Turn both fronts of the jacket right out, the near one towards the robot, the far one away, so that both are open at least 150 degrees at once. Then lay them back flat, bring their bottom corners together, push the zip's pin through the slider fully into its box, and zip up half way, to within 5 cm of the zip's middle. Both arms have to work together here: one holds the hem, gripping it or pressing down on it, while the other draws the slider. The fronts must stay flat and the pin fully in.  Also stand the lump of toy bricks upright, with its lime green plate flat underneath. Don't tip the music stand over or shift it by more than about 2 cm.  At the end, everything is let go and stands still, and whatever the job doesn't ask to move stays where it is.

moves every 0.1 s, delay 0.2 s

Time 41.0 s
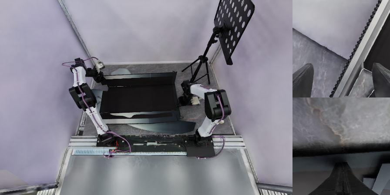C560 R557733358495600498501498400000 L410701419562563547551513415054

R502512497 L505505491491497488500
R501512497 L505504490492498489500
R501512497 L505503491493498490500
R501512497 L505503492494498491500
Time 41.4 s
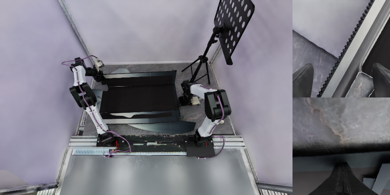C560 R557733358495600498501498400000 L410702420564562546554507416054

R502512498 L503503493495499492500
R502512498 L503503495496499494500
R502512498 L503503497497500497500
R502512498 L502501499
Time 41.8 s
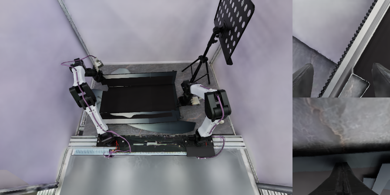C560 R557733358495600498501498400000 L411702418567559544555499417054

R502512497
R501512497 L500498501
R501512497 L500498502
R501512497
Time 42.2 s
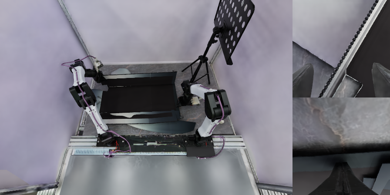C560 R557733358495600498501498400000 L411703418568559543556497417054

R502512498
R502512498
R502512498
R502512497
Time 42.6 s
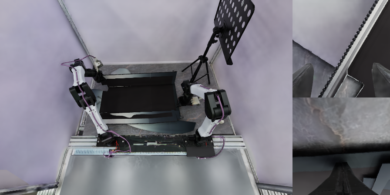C560 R557733358495600498501498400000 L411702418568559544556497417054

R502512497 L498502504498497498500
R501512497 L498503508496495495500
R501512497 L497504512493493493504
R501512497 L498506514492492491500
R502512498 L500506513490491490505
R502512498 L502506511489491489500
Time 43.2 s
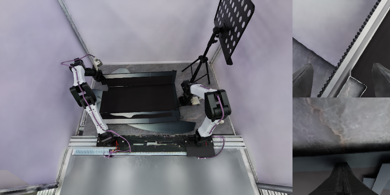C560 R557733358495600498501498400000 L409703422568558545559494420057

R502512498 L502504511490490488500
R502512498 L503504510490490488500
R502512497 L504505508490490488508
R502512497 L504503510492490489508
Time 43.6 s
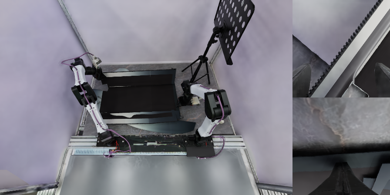C560 R557733358495600498501498400000 L409706425569556546565481426059

R501512497 L503504512493490490510
R501512497 L503504513494490490505
R501512497 L504508513494491489507
R502512498 L506512514493491489500
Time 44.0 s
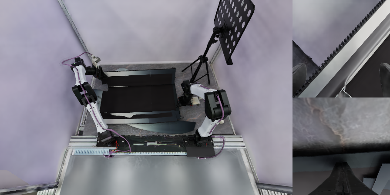C560 R557733358495600498501498400000 L409706427569554549570470435070

R502512498 L507516513492491488506
R502512498 L508518513491492488500
R502512497 L509519513491492487506
R501512497 L510518514492492488500
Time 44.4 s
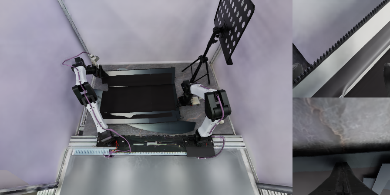C560 R557733358495600498501498400000 L408708431568551552573460444076

R501512497 L510516513493492488505
R501512497 L510515513493492488500
R502512498 L509515513493493489500
R502512498 L508516513494492489500
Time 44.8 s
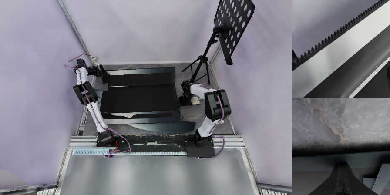C560 R557733358495600498501498400000 L409713434569548555573449454082

R502512498 L508519512493492489500
R502512498 L508520512493492489500
R502512497 L506518513494492490500
R501512497 L506519513494492490500
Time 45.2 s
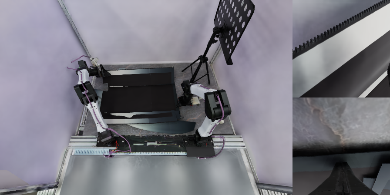C560 R557733358495600498501498400000 L409717437568546558571440464082

R501512497 L505521512493492492500
R501512497 L504520511493493493500
R502512498 L504518508494494495500
R502512498 L503516507495495497500
